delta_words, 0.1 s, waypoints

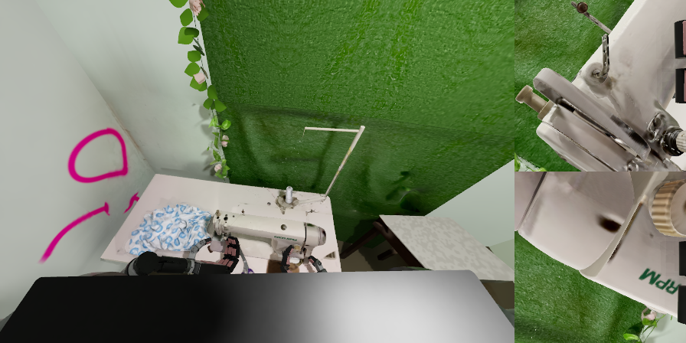R 210 839 225, -11 80 58, -82 -41 41, 61, tips -27 91 162, -8 163 187, -25 178 157, -26 193 126. L -186 822 285, -20 76 62, -98 -9 -20, 59, tips -24 -97 159, -8 -167 177, -27 -181 147, -30 -196 117. Base. Camera 972, 0 76 65, 100 0 0

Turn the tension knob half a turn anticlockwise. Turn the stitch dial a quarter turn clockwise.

R left 2 up 1 tipaway 0 close 1t499499501i498501501m501501500r500500500 L right 1 up 1 tipaway 0 close 1t498501501i500500500m500500500r500501500 B500500499
